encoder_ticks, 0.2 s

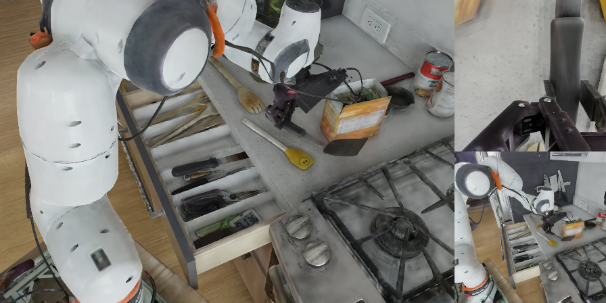R joints -13 10 13 -124 1 140 -87, 577 -2 38, 7 3 -100, -99 9 -6, 28. Camera -99 -367 762, 51 42 -75, 65 -76 1
1894,2166,2195,633,2056,3636,1057,28

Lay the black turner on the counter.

1912,2178,2187,628,2006,3664,1107,0
